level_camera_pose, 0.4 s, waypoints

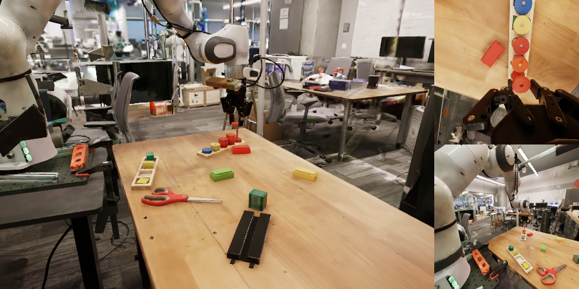R 72 297 1083, 2 100 0, -72 1 69, 36. Camera 389, 0 34 94, 100 0 0
R518574521502600500428501569036

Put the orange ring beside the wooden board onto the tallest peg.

R519576522500600500427500569024
